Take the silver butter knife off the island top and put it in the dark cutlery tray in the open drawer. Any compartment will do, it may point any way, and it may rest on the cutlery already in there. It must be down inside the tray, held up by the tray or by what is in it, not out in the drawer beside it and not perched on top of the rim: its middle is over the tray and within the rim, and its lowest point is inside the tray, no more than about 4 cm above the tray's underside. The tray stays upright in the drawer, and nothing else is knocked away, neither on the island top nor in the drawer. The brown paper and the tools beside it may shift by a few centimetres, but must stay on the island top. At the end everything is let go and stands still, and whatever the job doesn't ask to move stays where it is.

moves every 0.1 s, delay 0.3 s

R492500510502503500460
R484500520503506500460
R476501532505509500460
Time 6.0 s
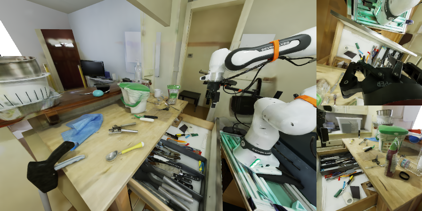C526 R588573391503598480489480403088e686483340

R471501540505511500461
R468501545506512499471
R476501537504509498481
R476502537504509498491
R474502539505510499500
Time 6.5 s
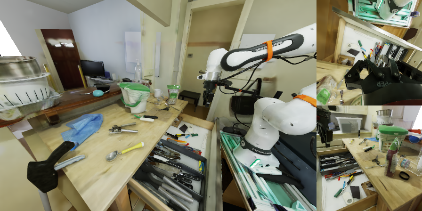C526 R582573398500599484483484403050e680480343

R470502544506512500500
R477502535504509499500
R476503536504510499500
R474504539505511499500
R470505543506512500500
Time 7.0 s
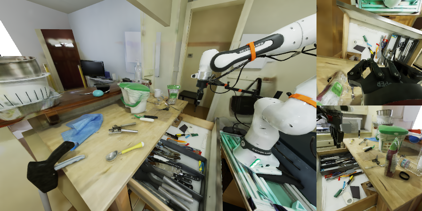C526 R573574410498599490472490405035e668475347

R476504535504509500500
R476506536504509500500
R474508538505511500500
R470509542505512500500
R476507533504510500500
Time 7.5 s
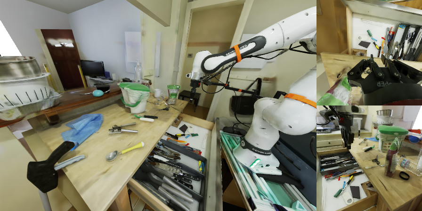C526 R564576421498600496462496408035e656473352

R475510534504510500500
R473512536504511501500
R470513540505512501500
R476511533504509501500
R476514533504510501500
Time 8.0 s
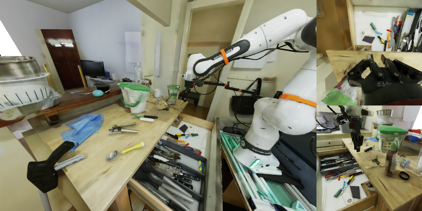C526 R556580432498600503452501412035e644472357

R475518535504511501500
R474519536505511501500
R478516531504509501500
R480517527503507500500
R483516523502505501500
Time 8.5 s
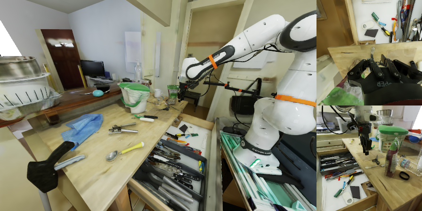C526 R548585442498600509442506418035e632474362

R485515521501504501500
R487513519501504501500
R489510517501503501500
R490508515501503501500
R491506513
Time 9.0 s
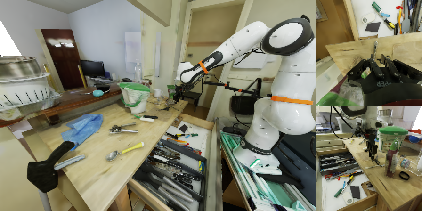C526 R542592449499599512438509422035e622477366

R491505512
R491505512
R491505512
R493503510
R494501508
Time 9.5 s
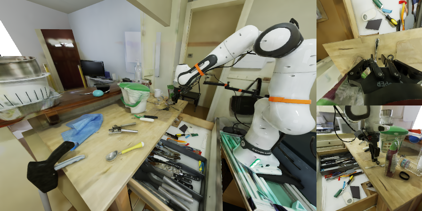C526 R540596452499599513437509423035e617479368

R495500507
R495498506
R496498506
R497498504
R498500503
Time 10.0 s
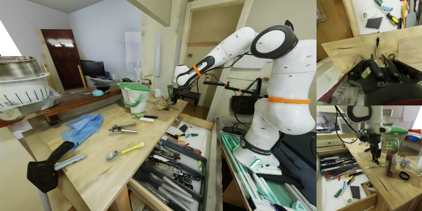C526 R539597454499599513436510424035e615480369

hold
hold
hold
hold
hold
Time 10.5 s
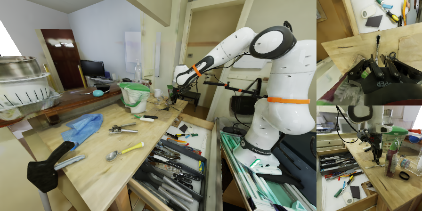C526 R538597455498599513435509425035e615481369

hold
R499508499
R499515499
R499520498
R499521498
R500519498
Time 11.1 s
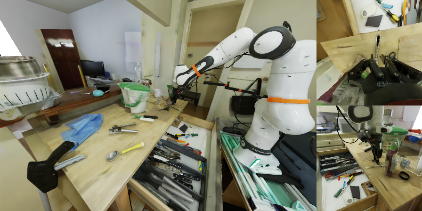C526 R538598455498599513435509424035e614481370

R501515498
R502512498
R502511497
R502510497
R502510496
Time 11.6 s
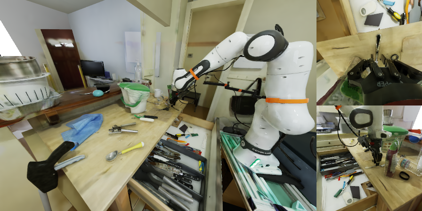C526 R537604455498599513435509424035e611483371

R502507496
R502505496
R502502497
R503501497
R503501497
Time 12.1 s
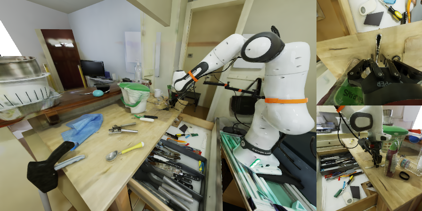C526 R536608456498599513435509424035e609484372

R503501497
R503501497
R502500497
R502499497
R501498498
R501498498
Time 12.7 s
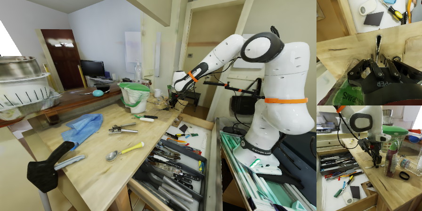C526 R537608455498599513435509424035e609484372

R501498498
R501498498
R500498498
R500498499
hold
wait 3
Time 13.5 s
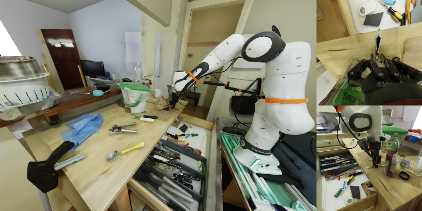C526 R537608455498599513435509424035e609484372

hold
R500500500500500500464
R500500500500500500464
R500500500500500500467
R500500500500500500477
R500500500500500500487
